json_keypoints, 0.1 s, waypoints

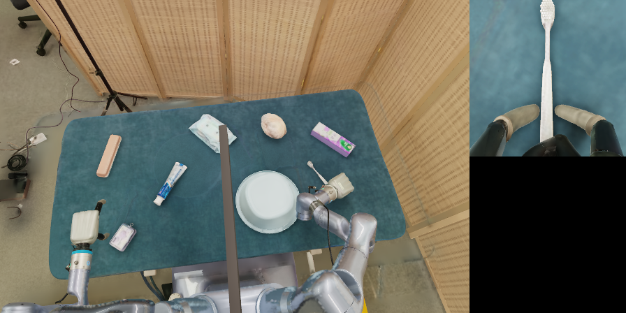R 422 -417 7, 29 19 -94, 48 -87 -3, 18, tips 6 100 112, -5 117 143, -13 81 90, -30 76 87, -48 78 84. L 324 427 170, 41 -30 -86, 90 -2 44, 100, tips 8 64 139, 21 153 141, 29 76 97, 41 77 77, 57 76 69. Camera 19 -9 1231, 42 -3 -91, -9 -100 -1
{"right": {"points": [387.5, -440.7, 119.9, 412.8, -401.0, 7.9, 431.1, -433.9, 6.7], "thumb": [6.2, 100.2, 112.3], "index": [-4.6, 116.9, 142.7], "middle": [-13.3, 80.8, 90.2], "ring": [-30.0, 75.9, 86.6], "little": [-48.2, 77.5, 84.0]}, "left": {"points": [274.9, 463.4, 273.3, 378.1, 425.7, 196.3, 270.2, 428.6, 143.8], "thumb": [8.4, 63.6, 139.5], "index": [21.1, 152.5, 141.2], "middle": [29.0, 76.0, 96.9], "ring": [40.6, 76.7, 76.7], "little": [56.7, 75.6, 69.0]}}

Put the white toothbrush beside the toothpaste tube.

{"right": {"points": [388.0, -441.8, 117.1, 416.0, -407.7, 4.8, 427.5, -428.3, 3.9], "thumb": [6.5, 101.7, 109.0], "index": [-4.4, 113.4, 141.3]}}
